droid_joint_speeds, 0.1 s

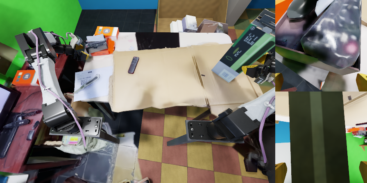R joints -55 146 102 -65 -59 71, 348 -532 177, 60 63 -49, -70 71 4, 93. L joints 29 172 132 -43 52 76, 526 416 53, 44 -66 -61, -80 -60 7, 92. Camera -86 0 737, 42 5 -91, 4 -100 -4

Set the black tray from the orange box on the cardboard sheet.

[-0.23, 0.16, 0.42, -0.60, 0.11, -0.42, 0.00, -0.01, 0.01, 0.04, -0.04, -0.03, 0.00, 0.00]
